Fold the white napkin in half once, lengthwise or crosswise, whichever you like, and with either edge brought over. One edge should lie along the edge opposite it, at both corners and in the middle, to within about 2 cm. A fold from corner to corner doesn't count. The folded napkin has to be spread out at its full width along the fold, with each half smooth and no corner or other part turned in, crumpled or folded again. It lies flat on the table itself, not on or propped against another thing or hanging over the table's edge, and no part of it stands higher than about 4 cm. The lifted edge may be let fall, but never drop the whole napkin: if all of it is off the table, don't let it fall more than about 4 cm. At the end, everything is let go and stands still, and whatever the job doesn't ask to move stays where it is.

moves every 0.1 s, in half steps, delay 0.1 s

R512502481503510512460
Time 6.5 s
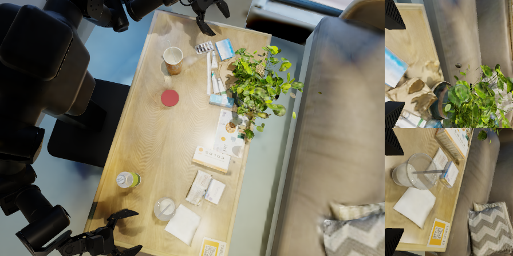C577 R455731206579560515517502401108e343710247 L535730416568556453442502418108e415719425

R524504463504520524460
R538496462502520524460
R543500467502518524460
R546506468502520524460
R547508472504520524462
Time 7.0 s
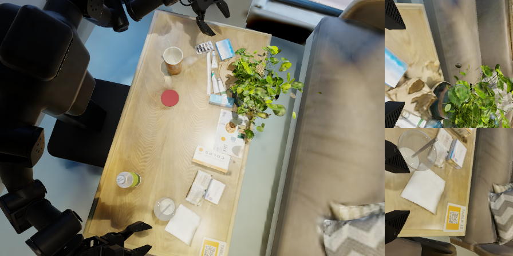C577 R462734196564577502495507400050e356706233 L535730416568556453442502418108e415719425

R550510479504520526475
R546514476505522528488e557390391
R543518475505530536500e575380395
R549520473506536542500e610390411
R551520473507540546500e635402431
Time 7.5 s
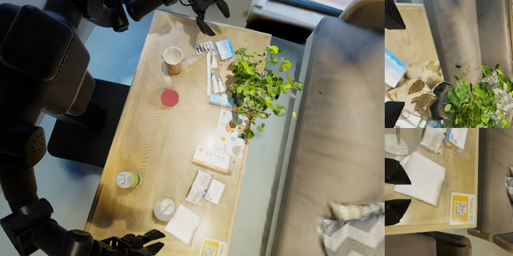C577 R472740194552585499484509402025e372695219 L535730416568556453442502418108e415719425

R550522469508544548500e651410452
R531510468505536538500e613424464
R525510469502532534500e602434479
R523516476501526529500e587452493
R523520494503516520500
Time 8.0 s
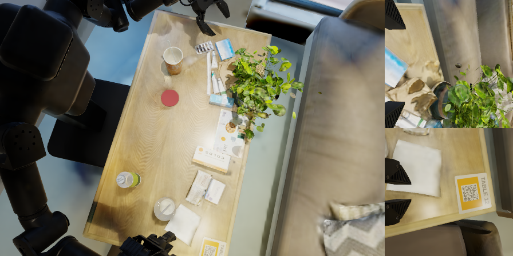C577 R479746190526596492458504409025e392683212 L535730416568556453442502418108e415719425

R516510500502506508500
R514508505503504505500
R506514500502508508500e522478499
R508516506502506508500e520476497
R501512496498506509500
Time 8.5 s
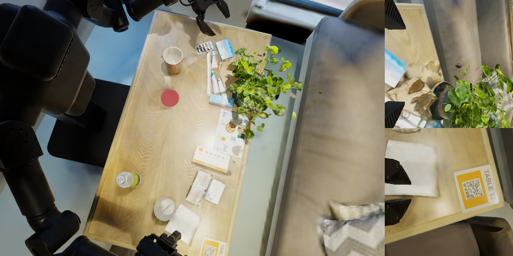C577 R482749190518598493453502412025e402679213 L535730416568556453442502418108e415719425

R504510499500506508500
R507510502501504506500
R507510502501504506500e519482501
R505508503501504506500e516480500
R499504496
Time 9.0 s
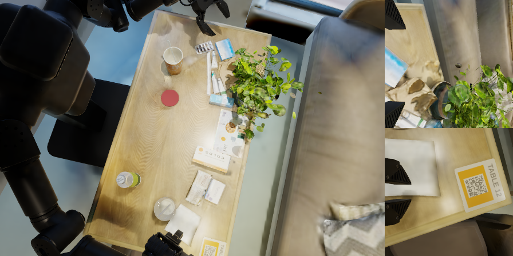C577 R483752191512599493449500414025e406676214 L535730416568556453442502418108e415719425

hold
hold
hold
R500520500
R500534500
R494538501
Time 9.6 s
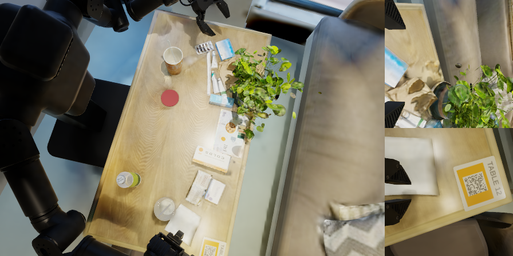C577 R484755190512599493448500414025e407676214 L535730416568556453442502418108e415719425

R496534501
R496528501
R496522501e495496497
R496518501e495494495
R495512495
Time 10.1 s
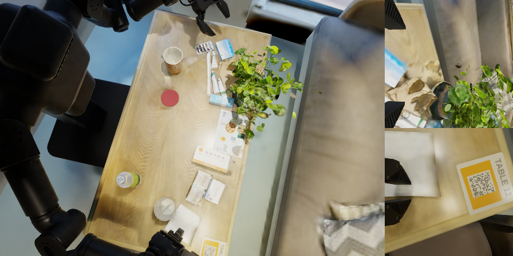C577 R483762190511599493448500414025e408677215 L535730416568556453442502418108e415719425

R500510498
R500510498
R500508500
R499508502
R498508500
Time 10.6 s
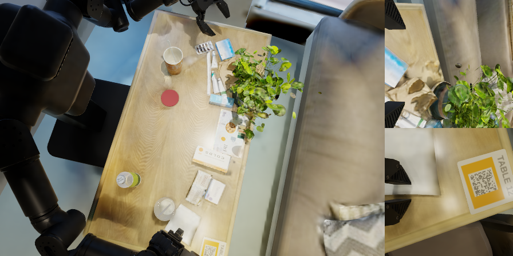C577 R484763190512599493448500414025e408677215 L535730416568556453442502418108e415719425

R498506500500500500476
R498504500500500500476
R498502500500500500485
R498502500500500500493
R498502500500500500493
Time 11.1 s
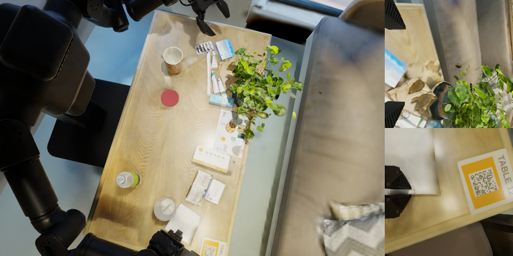C577 R483764190512599493448500414009e407677215 L535730416568556453442502418108e415719425

R498500500500500500493
hold
hold
hold
hold
R500476494495500503493
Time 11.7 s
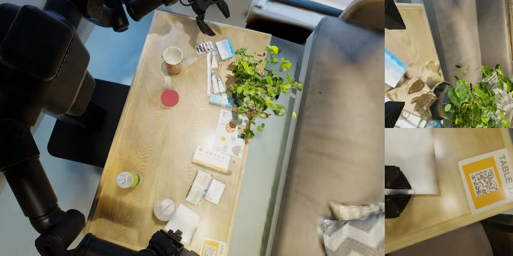C577 R483764190512599493448500414009e408677215 L535730416568556453442502418108e415719425

R501452489489500507493
R517438504489500505493
R525440516489500505493
R532454535489498507493
R534466545489498507493
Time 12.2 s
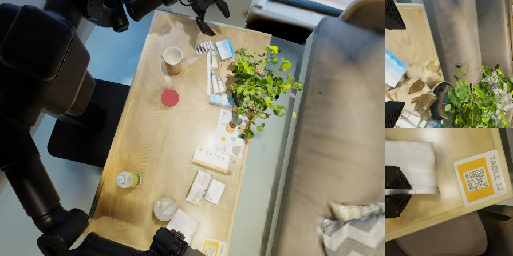C577 R485751191504598481448486416009e412676217 L535730416568556453442502418108e415719425

R536492555489498507493
R537508557487498505493
R538518561487498507493e536504530
R534526562490498509493e541500533
R531520548485498508493
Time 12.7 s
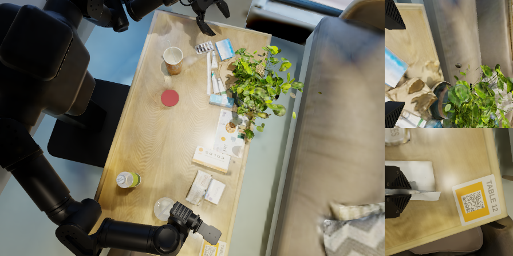C577 R494753205498596471449474418009e421678224 L535730416568556453442502418108e415719425

R530516546487498507493
R527526543491498506493
R523534533495500503493
R511522518496500501521
R503506505498500500521
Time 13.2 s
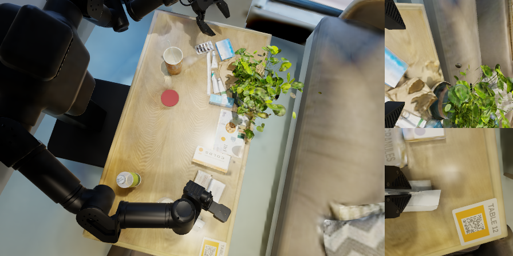C577 R499759214494593464451466420011e429679233 L535730416568556453442502418108e415719425

R500500500500500500517
R500500500500500500507
hold
hold
hold
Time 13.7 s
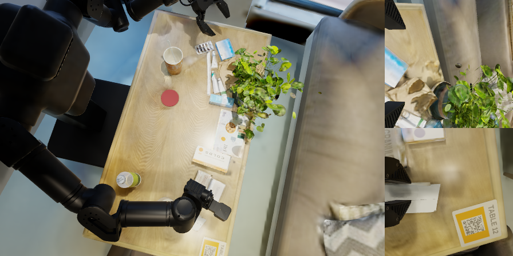C577 R499759214494593464451466420028e429679233 L535730416568556453442502418108e415719425

hold
R500466498507500496510
R499432496515500492510
R489412474521500486518
R482408459524500482514e439450422
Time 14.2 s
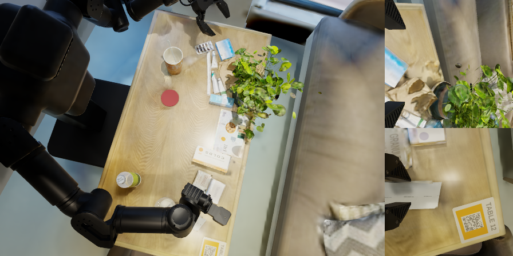C577 R499749214499597474450477416040e425677228 L535730416568556453442502418108e415719425

R484444463514502488509e460460446
R492480477
R501502504
hold
hold
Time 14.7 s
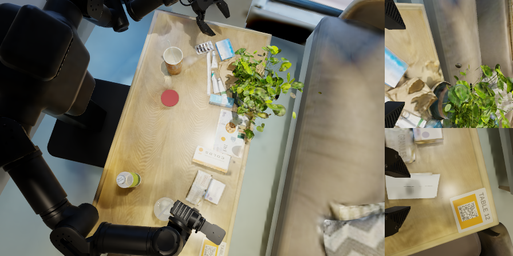C577 R497742209504598480448485416048e419672220 L535730416568556453442502418108e415719425

hold
hold
hold
hold
hold
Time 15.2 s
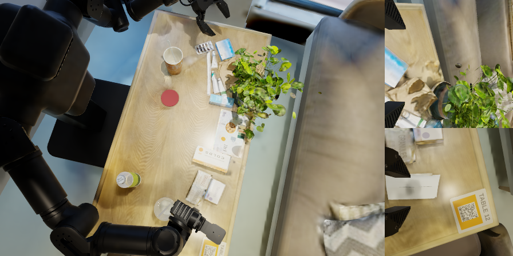C577 R497742209504598480449485416048e419672220 L535730416568556453442502418108e415719425

hold
hold
hold
hold
hold
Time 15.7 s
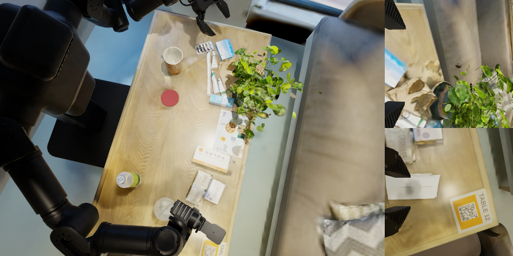C577 R497742209504598480449485416048e419672220 L535730416568556453442502418108e415719425

hold
hold
hold
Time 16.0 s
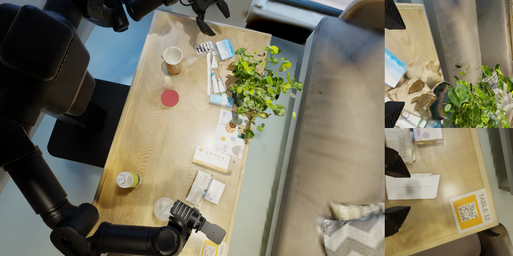C577 R497742209504598480449485416048e419672220 L535730416568556453442502418108e415719425

hold
hold
hold
hold
hold
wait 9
done
